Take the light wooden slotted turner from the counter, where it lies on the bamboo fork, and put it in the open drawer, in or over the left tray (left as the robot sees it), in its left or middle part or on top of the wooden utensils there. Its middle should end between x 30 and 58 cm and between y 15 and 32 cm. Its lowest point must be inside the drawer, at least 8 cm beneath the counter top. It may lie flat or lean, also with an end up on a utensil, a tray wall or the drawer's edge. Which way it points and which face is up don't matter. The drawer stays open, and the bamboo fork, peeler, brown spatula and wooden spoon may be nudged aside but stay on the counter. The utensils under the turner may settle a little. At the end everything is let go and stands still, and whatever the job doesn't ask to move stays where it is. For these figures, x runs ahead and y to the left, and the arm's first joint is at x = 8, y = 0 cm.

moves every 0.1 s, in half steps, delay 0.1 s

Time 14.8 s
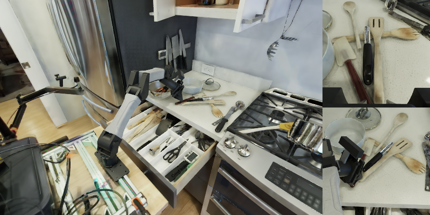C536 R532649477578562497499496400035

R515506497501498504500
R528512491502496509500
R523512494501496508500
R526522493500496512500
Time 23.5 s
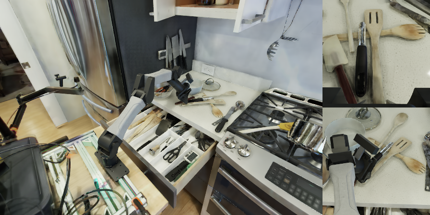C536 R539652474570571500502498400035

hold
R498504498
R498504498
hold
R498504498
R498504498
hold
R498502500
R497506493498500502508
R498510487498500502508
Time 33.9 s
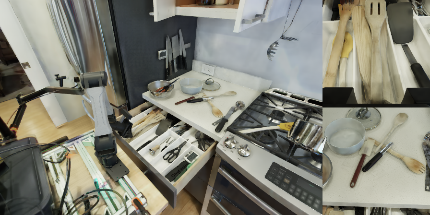C536 R446689434561567543560496420021

R501502508
R501500508
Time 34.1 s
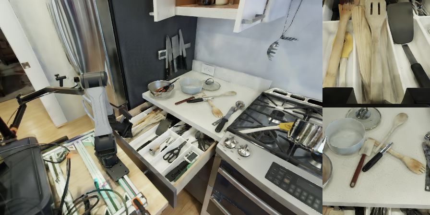C536 R447689434561567543560496420021

R501500508
R499500506
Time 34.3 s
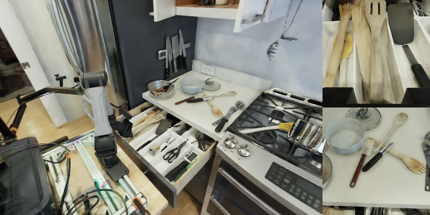C536 R447689435561566543560496420021

R497502504
R496502501
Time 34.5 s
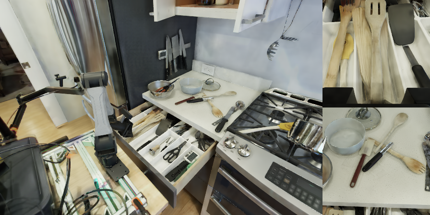C536 R447689435561566544561497421021

hold
hold
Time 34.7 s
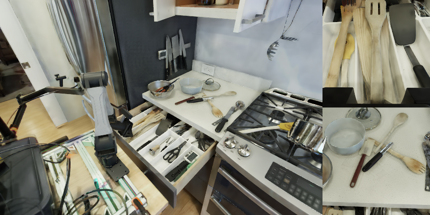C536 R447689435560566544561497421021

hold
R498502498500500502530
R500502498500500502530
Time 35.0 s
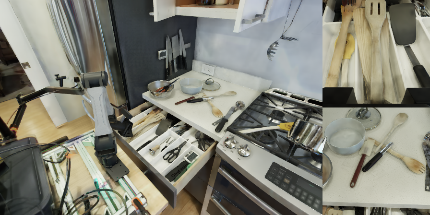C536 R447689435560567544561497421022

R500502498500500500527
R503500496498500500506
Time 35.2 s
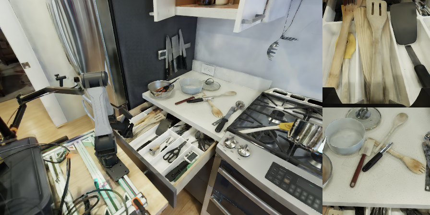C536 R446689436560567545561498421047

R500500498
hold
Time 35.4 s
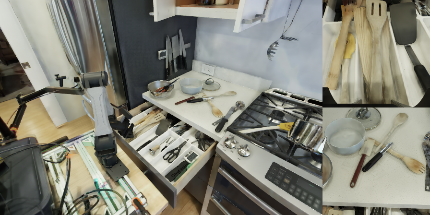C536 R446689436560567545561498421050

R503500496
hold
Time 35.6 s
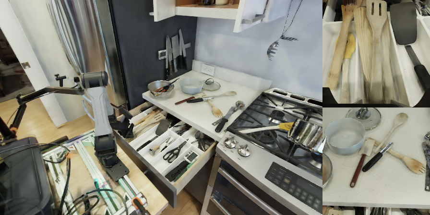C536 R446689436559567545561498421050

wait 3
R501494496
R501490496
R501472496
R499456496
R495428495
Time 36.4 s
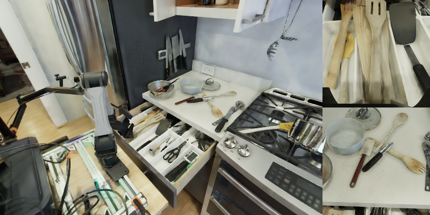C536 R447688435560568543561496421050

R489410494
R481402482
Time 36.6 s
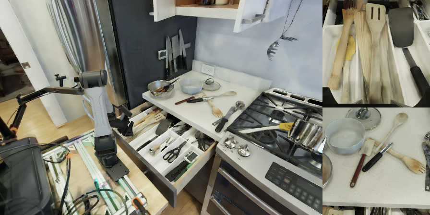C536 R446681436559567544561498421050

R477404469
R473416458
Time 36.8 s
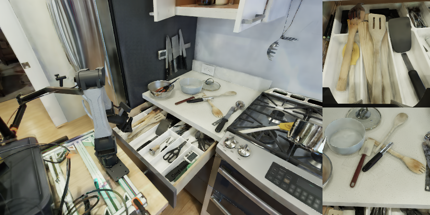C536 R444673435558567546562499422050

R477424459496504497500
R484434466499506496500
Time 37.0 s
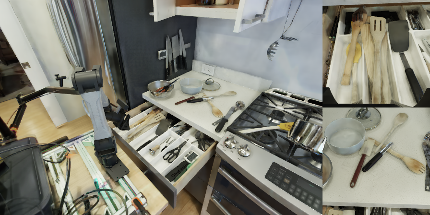C536 R442669432557569545563498422050

R486438477501506494500
R490446490505506495500
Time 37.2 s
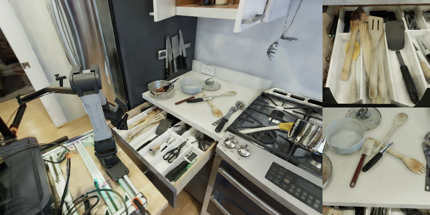C536 R441665429558569543563496422050

R492454499507506497500
R497464506509506498500
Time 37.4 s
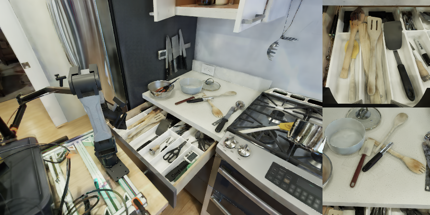C536 R440663427559570542562494422050

R496468509511504498500
R495470515513504498500
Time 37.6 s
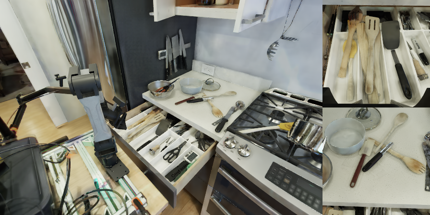C536 R441663426559570540562492422050

R492470519514504499500
R492470521516504499500
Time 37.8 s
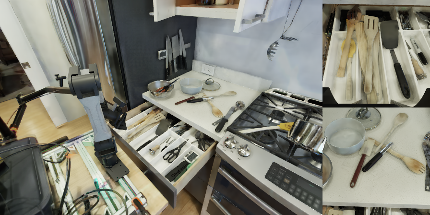C536 R441663426560570539562492422050

R492470523516502499500
R494472521514502501500
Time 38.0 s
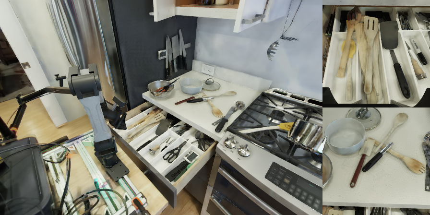C536 R441662426560569541561493421050

R497482516510502500500
R499492508
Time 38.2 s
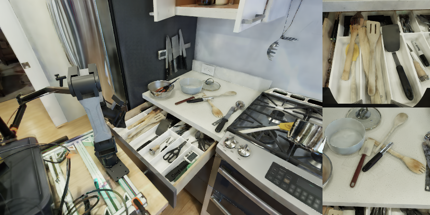C536 R440659429560567544561497421050

hold
hold
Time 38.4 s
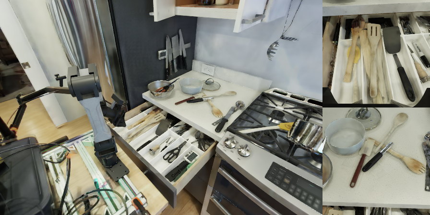C536 R440659429560566544561498420050

hold
R500504498
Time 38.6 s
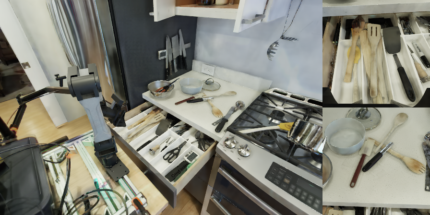C536 R440659429560566544560498420050

R500502498
hold
